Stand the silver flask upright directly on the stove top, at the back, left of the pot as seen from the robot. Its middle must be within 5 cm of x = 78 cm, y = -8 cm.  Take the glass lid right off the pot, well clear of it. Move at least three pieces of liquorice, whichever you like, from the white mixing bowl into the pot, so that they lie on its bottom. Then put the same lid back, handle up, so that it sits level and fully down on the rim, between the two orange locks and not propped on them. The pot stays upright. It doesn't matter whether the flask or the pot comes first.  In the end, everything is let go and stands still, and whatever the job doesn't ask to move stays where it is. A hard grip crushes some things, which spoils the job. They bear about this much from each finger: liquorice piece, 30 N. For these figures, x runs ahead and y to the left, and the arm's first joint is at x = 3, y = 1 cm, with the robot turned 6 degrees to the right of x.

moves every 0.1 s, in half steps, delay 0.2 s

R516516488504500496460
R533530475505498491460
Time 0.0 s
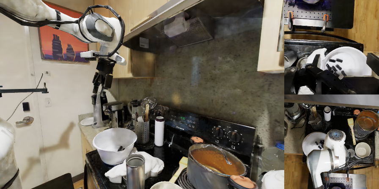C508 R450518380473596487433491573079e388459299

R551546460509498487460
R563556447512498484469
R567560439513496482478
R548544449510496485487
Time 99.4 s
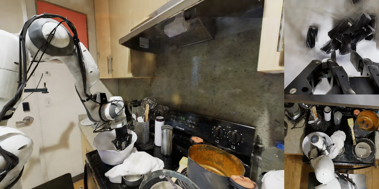C508 R474611411510598485575502566028e420467348

R504524514
R504520514
R504514514
R504508514
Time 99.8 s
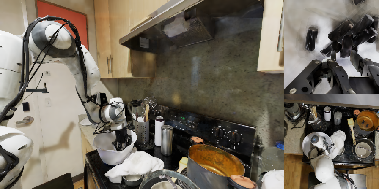C508 R474614411510598486575502566028e420468350

R504506514
R502504513
R502502510
R502502507
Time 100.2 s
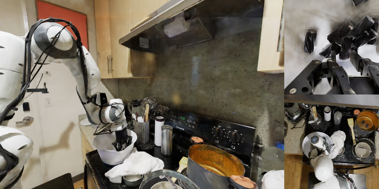C508 R474615412511598486575501566028e421468351

hold
hold
hold
hold
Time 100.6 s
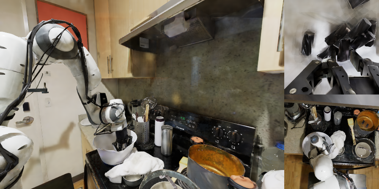C508 R474615413511599487575501566028e421469352

hold
R499498499500498500487
R499498499500498500487
R499498499500500500489
hold
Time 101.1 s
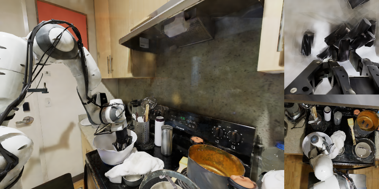C508 R474615413511598487575501566021e421469352

hold
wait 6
R499478499
R499458499
R500426497
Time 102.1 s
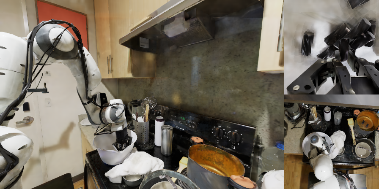C508 R474615413511598487575500566015e421468351

R497398495
R497396492
R494406492
R492438491
